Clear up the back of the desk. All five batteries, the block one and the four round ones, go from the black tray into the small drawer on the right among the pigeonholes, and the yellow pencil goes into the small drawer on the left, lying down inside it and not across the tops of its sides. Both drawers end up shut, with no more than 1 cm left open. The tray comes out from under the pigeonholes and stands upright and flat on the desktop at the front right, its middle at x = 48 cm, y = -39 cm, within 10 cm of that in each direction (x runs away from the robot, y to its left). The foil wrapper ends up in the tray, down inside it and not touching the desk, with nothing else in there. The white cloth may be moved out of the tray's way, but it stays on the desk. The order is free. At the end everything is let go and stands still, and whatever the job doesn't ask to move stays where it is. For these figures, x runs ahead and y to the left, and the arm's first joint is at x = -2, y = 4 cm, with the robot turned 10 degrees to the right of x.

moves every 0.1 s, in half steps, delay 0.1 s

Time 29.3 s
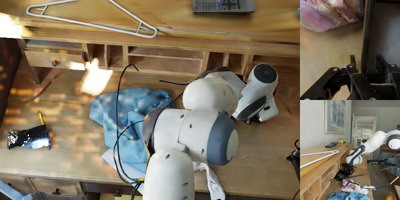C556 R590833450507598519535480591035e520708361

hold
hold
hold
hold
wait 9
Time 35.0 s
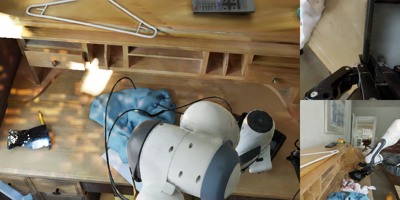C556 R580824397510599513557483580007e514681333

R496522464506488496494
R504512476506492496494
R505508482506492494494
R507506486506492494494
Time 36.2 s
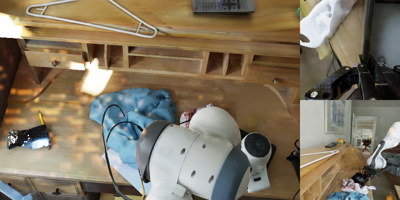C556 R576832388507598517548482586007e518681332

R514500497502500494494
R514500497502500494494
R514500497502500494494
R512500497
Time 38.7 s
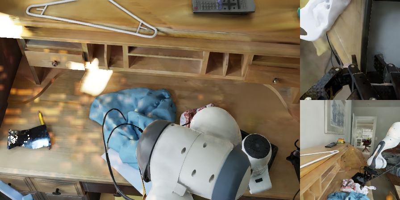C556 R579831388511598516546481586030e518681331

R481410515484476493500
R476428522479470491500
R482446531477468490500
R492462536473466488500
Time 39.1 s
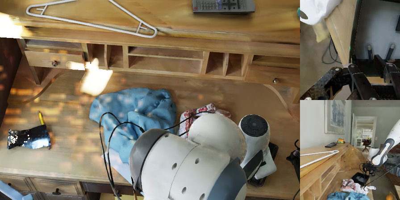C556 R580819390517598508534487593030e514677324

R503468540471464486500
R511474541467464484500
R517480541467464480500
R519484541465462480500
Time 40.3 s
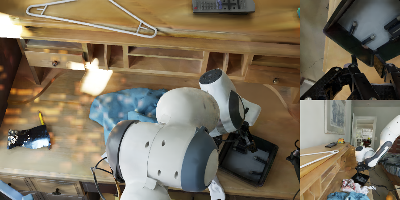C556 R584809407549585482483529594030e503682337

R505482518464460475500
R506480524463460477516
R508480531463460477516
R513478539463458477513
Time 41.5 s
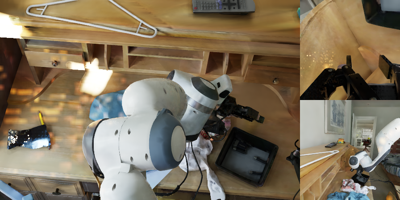C556 R589798427586551493460576552046e490692348

R522478564463460479500
R523480568463458479500
R523484570463458479500
R527488570463460479500
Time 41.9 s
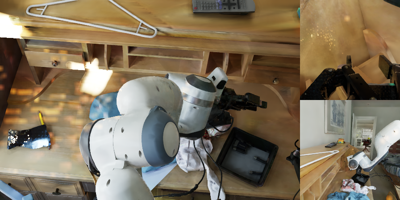C556 R592792436592539504462587532046e487696351

R528492566465464482500
R524498556471470486500
R525506548476478492500
R525512538480484497500
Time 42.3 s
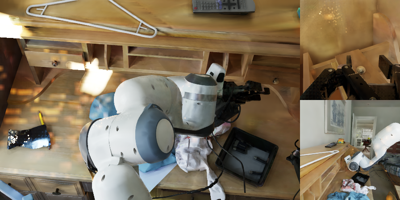C556 R595788446594529516469594513046e486700354

R528516532484488499500
R526518526486490499500
R524518524486492501500
R521520521488492501500
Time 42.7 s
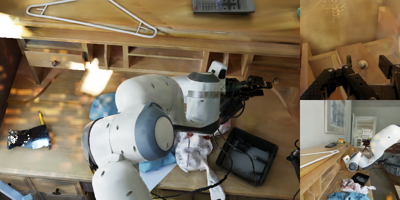C556 R597788450595527518471595509046e486703356

R519520519488492503500
R519520519488492503500
R517520515488494503500
R515520509490496503500
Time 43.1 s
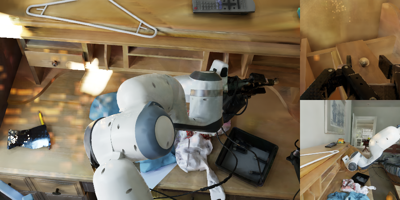C556 R599788452595526520473596506046e486705358

R512520507492496505500
R508520503492496505500
R506520502492498505500
R506520500492498505500
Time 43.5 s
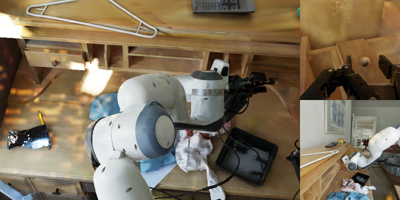C556 R600788453595525521473596505046e487706359

R506520500492498505500
R506520500494498506500
R504514500496500506500
R502508500
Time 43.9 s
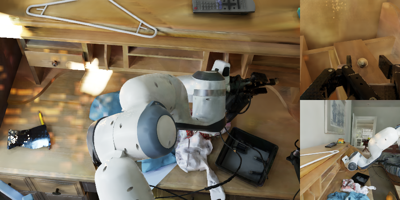C556 R601789453594527521472596502046e488706359

R498504500
R496502500
R496500498
R496498498
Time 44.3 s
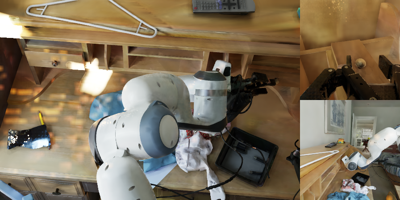C556 R601790454594528521471596501046e489706360

R498498496
R498498496
R498498496
R498498496
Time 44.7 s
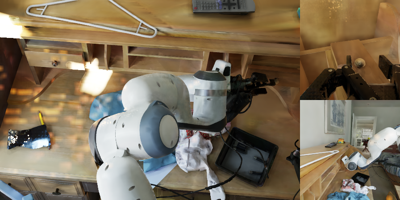C556 R601790454594529521470596502046e489706360

R498498496
R498498496
R498498496
R498498496
R498498496
R498498496
R498498496
R498500496
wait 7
R515500509
R525502516
R533502522
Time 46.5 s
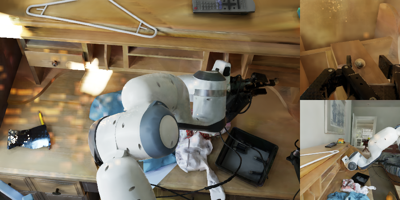C556 R601790453594529520470596502046e489706359

R532504524
R532508528
R528512530
R526516532
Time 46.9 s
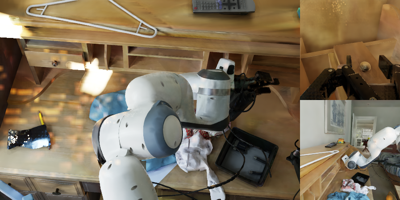C556 R604789454594529519470596502046e491706360

R522518532
R522518532
R524520532
R522518532
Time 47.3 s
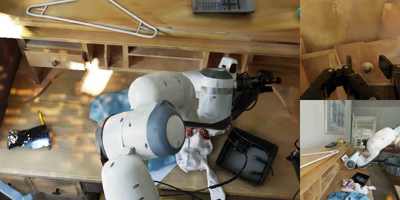C556 R606789455594529519471596502046e492707361

R520520531
R516520529
R514520527
R512518525
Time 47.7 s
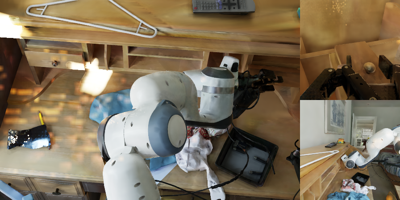C556 R607789456594528519471596502046e493708361

R510518523
R510518523
R510518523
R511516519
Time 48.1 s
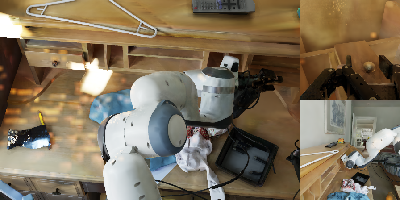C556 R608789457594528519471596502046e494708362

R507512515
R503506508
R500502504
hold
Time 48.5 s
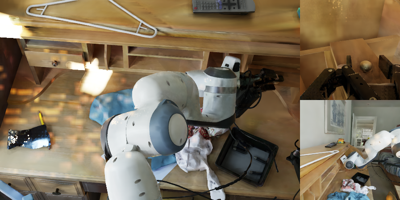C556 R609792459594528520471596501046e494711364

R498496498
R498496498
R498498496
R498498496
R498498496
R498498496
R498498496
R498498496
R498498496
R498498496
R498498496
R498498496
R498498496
R498500496
R500500496500500500460
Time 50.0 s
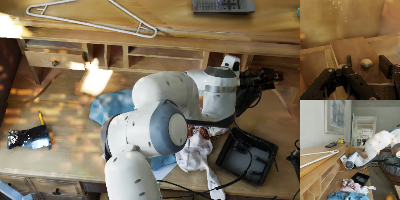C556 R609791459594528521471596502046e494711364

R500502496500500500460
R500500498500500500460
R498500500500500500467
R498500502500500498477
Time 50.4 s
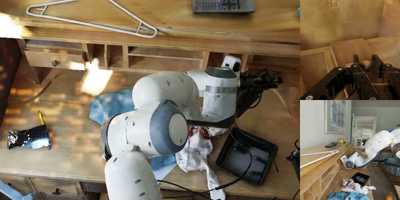C556 R609792459594529520470595502023e494711364

R500498502500500498479
R500498502500500498479
R500498502500500498479
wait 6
R496498472
R494498441
R492498437
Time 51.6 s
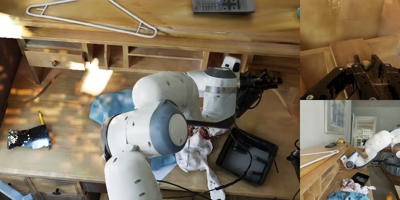C556 R609792458594528521471596502022e494710363

R491498419
R490498407
R491498419
R490498415
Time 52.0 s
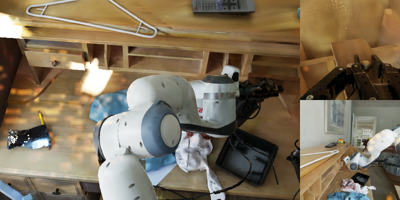C556 R608792448594526520473596502022e490707361

R489498419500498506490
R491498423500498506490
R492496439500498506490
R494496447500500506490
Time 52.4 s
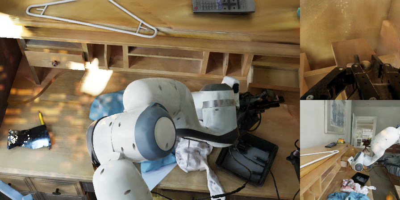C556 R607792438594525521474596502022e487703357

R493496455500500506490
R495496460500500506490
R494496468500500506490
R496496470500500506490
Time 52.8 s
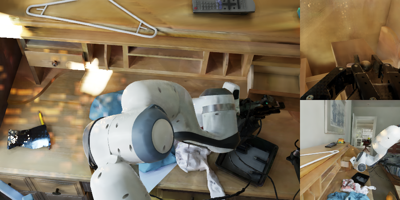C556 R607792433594526520473596502022e486701355

R496496472500498506490
R496496472
R496496470
R494496464
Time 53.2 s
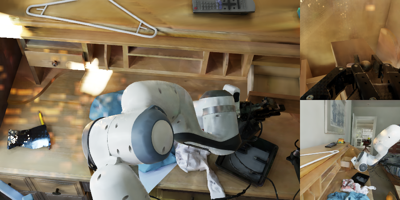C556 R606792431594526521473596501022e486700354

R494496464500502506490
R494496464500502506490
R494496464500504506490
R494496464500504506490
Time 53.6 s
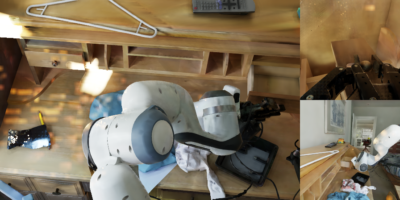C556 R606792431594526522473596501022e486700354

R494496464500504506490
R494496464500504506490
R494496464500504506490
R494496464500504506490
R494496464500504506490
R497498480500504506514
R498500496500504506512
R498500496500504506512
R500500496500504506505
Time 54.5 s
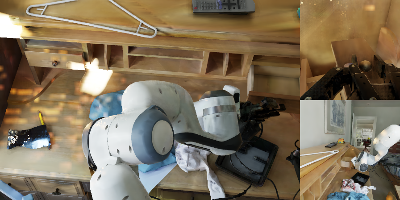C556 R606792431594526522473596502032e486700354

R473496486501508508500
R446494474505512510500
R446494474503512510500
R446504464509520515500
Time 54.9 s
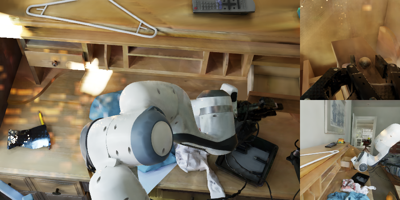C556 R603791431594527520472596506034e485698352

R459516455515530521500
R471526450520538525500
R477530452522540528500
R483532455524540528500
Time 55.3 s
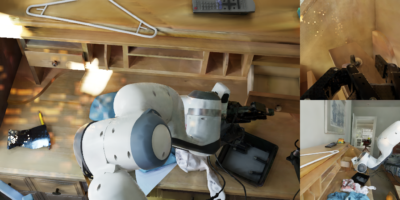C556 R596793426594532510467592521034e484695348

R487534457526540530500
R491536459526542530500
R493536461528542530500
R494536466530542528500
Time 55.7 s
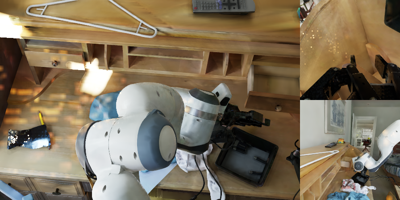C556 R593797420591542497463584540034e486693347

R494534470532542528500
R496532472534544526500
R494532474534544526500
R496528476534544526491
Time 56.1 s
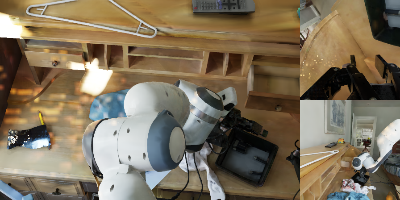C556 R591804414582556485464570562034e491691347

R496526478534542526491
R496522478534542526493
R495520480534542526500
R495518480536542527500
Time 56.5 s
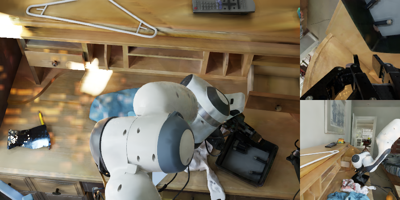C556 R590808410571567478472556578025e495689346

R493518480536542529500
R494518478538542529500
R492520477538540529500
R491522479540540529500
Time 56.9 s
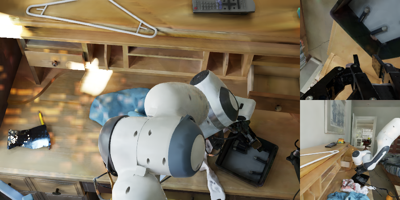C556 R589810406560576475483542589025e499687344

R489522479540540529500
R491524479540542529500
R491524479540542527500
R495528480540542527500
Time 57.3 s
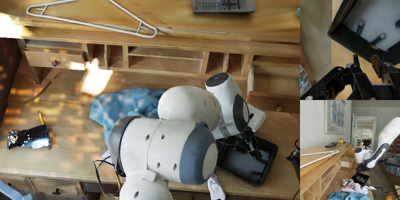C556 R588814402545587478498526597025e505685340

R497532480540542525500
R499522488531530518500
R505520492523520512500
R506520500519514509500
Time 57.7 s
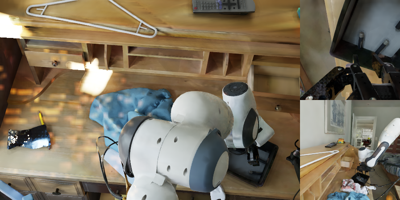C556 R587819398532593484514513598025e509683338

R506522502518512507500
R510520503516510505500
R516520501512508505500
R518520501512506503500
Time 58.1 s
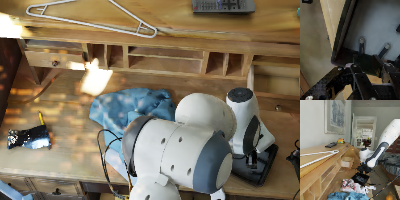C556 R586822397528595487519508598025e511683338

R520520503512506503500
R522520503510504503500
R524516504508502501500
R524512506506500500500
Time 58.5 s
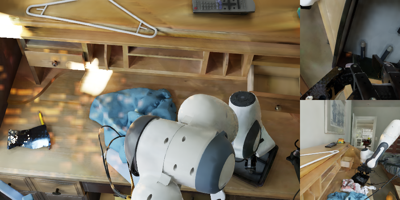C556 R585824396525596489523506597025e512683338

R524508506
R522506507
R524506508
R524506508
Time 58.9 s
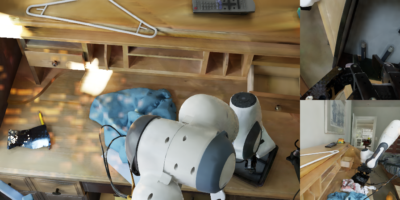C556 R586825396525596489523505597025e512684338

R522506505
R516504505
R508502505
R504498506
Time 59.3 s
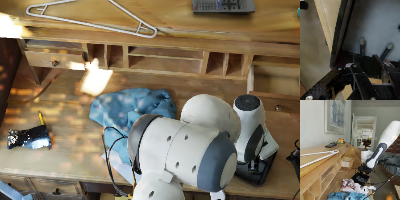C556 R588825396525596491523503597025e513684339

R500498506
R500498504
hold
hold
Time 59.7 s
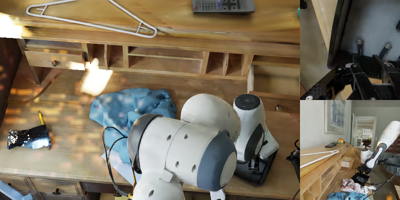C556 R588825397525596491522503597025e513685340

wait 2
R500518494500498500500
R501536492502496502500
R501536492
R505542490
R509540491
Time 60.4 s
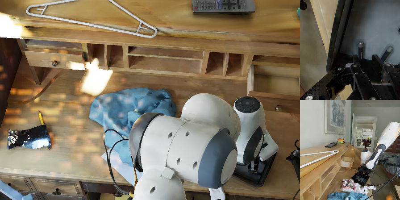C556 R589830397525597492521503598025e514687342

R508536495
R506528496
R506524498
R506520500
